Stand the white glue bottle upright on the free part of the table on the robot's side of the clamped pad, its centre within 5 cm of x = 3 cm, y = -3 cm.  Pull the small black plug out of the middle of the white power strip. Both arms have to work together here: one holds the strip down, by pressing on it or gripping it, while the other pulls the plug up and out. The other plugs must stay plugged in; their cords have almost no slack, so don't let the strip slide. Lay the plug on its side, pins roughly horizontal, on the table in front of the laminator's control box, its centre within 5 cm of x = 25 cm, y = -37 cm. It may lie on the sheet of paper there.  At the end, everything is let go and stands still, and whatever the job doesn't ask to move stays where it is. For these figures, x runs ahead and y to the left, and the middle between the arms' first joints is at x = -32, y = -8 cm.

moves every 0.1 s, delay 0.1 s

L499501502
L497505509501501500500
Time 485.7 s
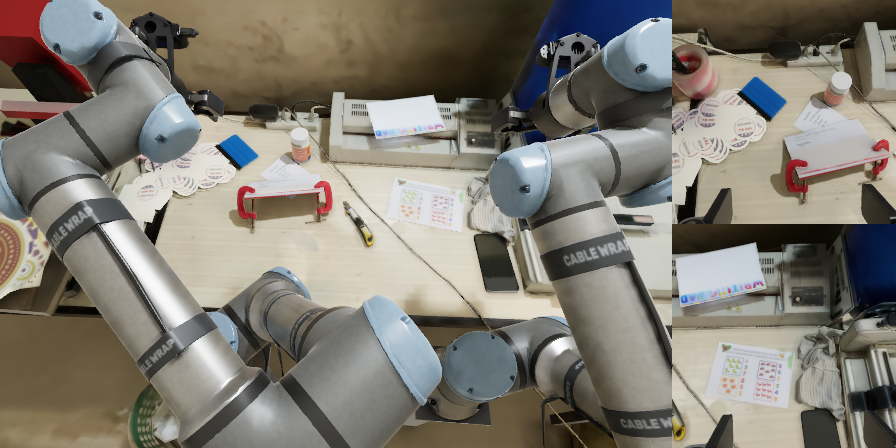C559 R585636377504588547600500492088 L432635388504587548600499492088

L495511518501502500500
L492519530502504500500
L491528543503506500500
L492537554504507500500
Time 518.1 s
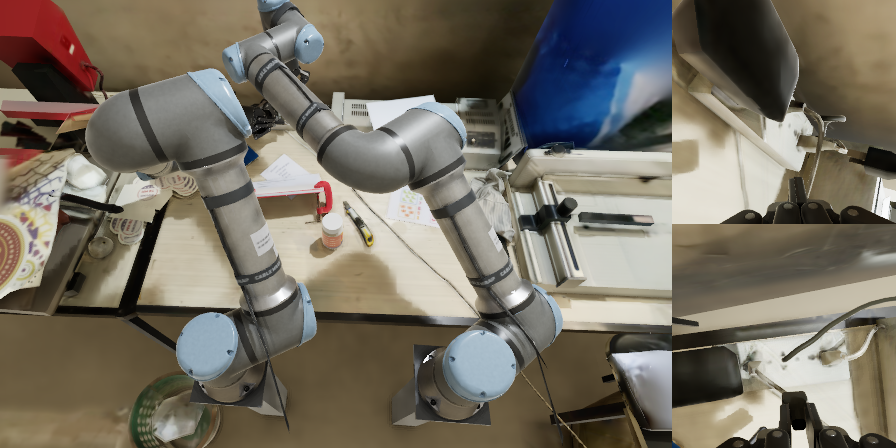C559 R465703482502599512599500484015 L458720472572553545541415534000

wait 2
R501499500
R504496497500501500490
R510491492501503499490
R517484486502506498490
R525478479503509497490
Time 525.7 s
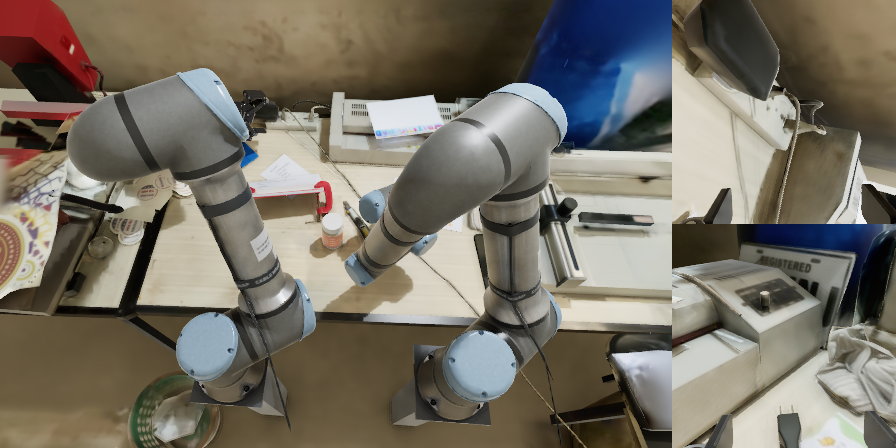C559 R579725421573537557562500421088 L452710466572553545541415534088

R498493498
R498494498
R498494499
R498495499
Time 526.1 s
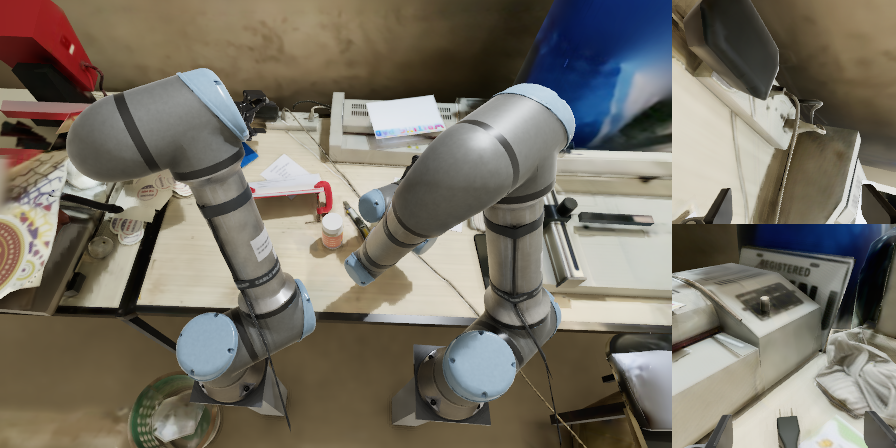C559 R579723420573537557562500421088 L452710466572553545541415534088

R498495499
R498495499
R498495499
R498495499
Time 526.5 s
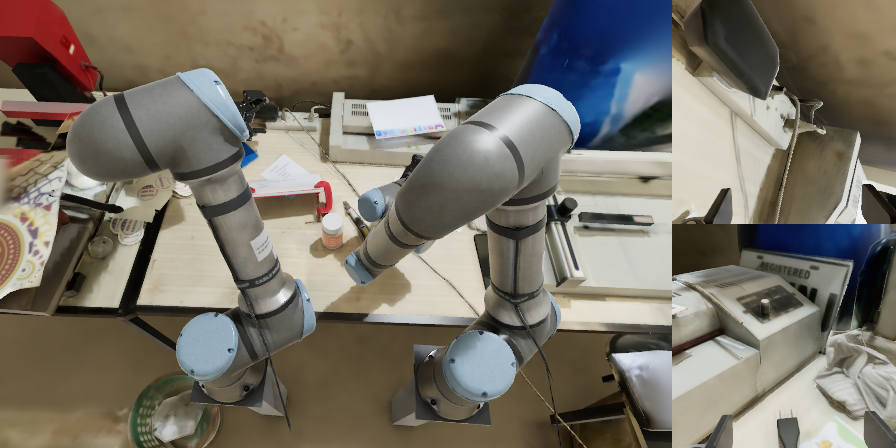C559 R578722420573537557562500421088 L452710466572553545541415534088

R499495499
R499495499
R499495498
R499495498
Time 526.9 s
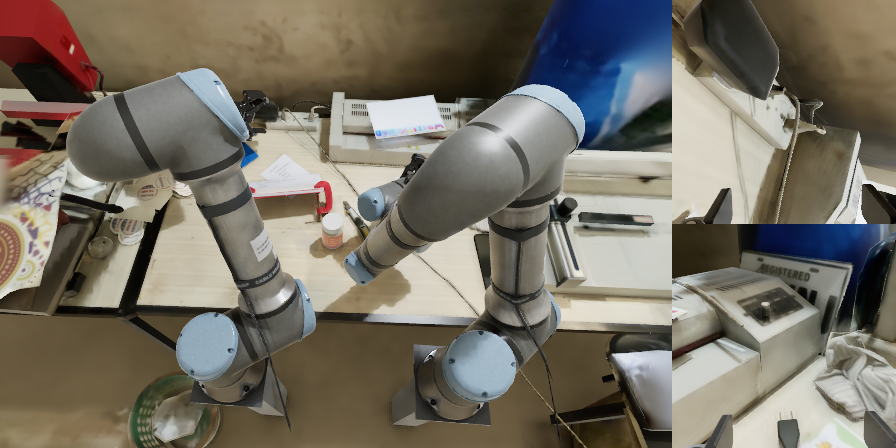C559 R578721420573537557562500421088 L452710466572553545541415534088

R499496498
R499497499
R499498499
R499498500
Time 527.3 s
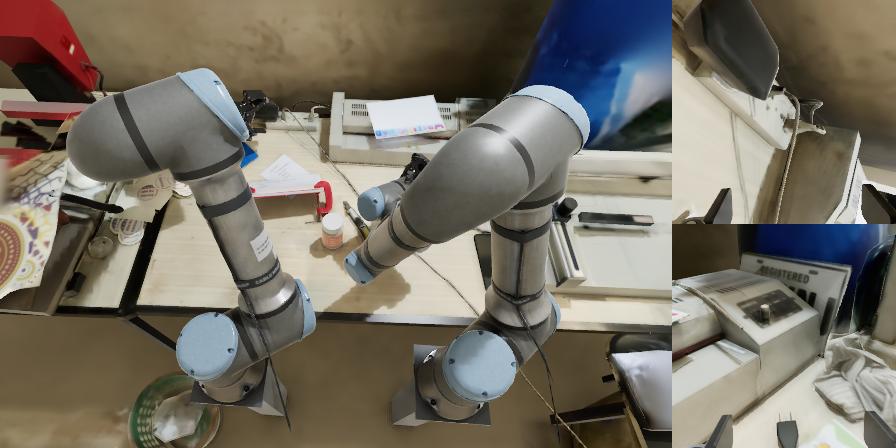C559 R578720420573537557562500421088 L452710466572553545541415534088

hold
hold
hold
hold
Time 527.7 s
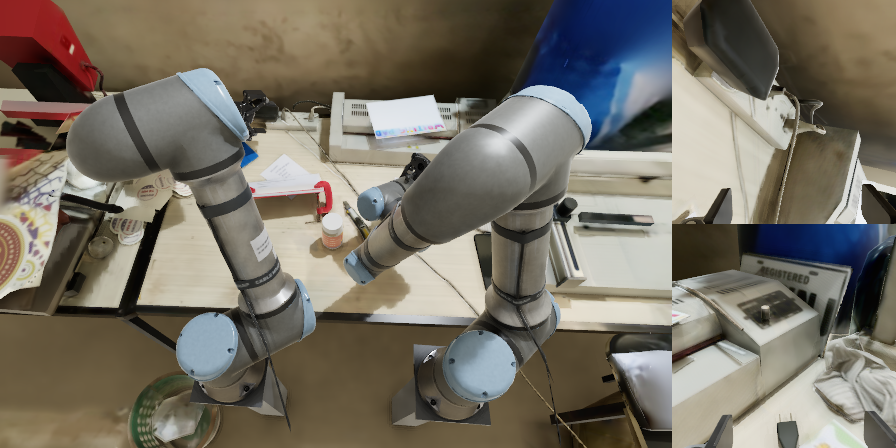C559 R578720420573537557562500421088 L452710466572553545541415534088

hold
hold
hold
hold
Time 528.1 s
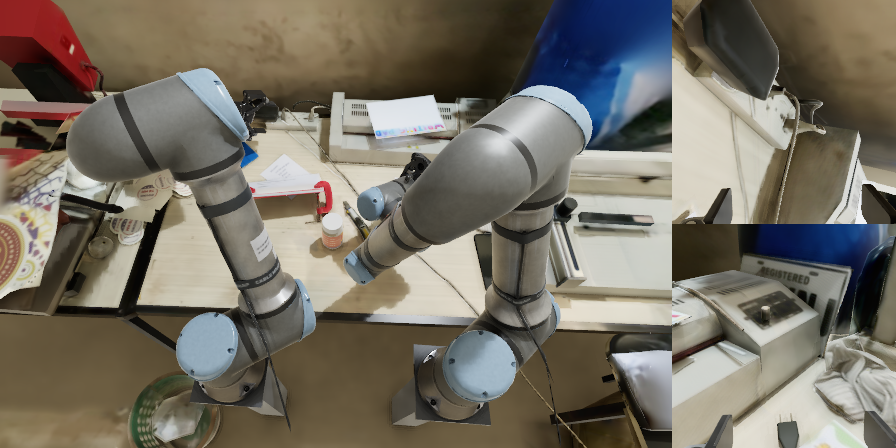C559 R578720420573537557562500421088 L452710466572553545541415534088

hold
hold
hold
hold
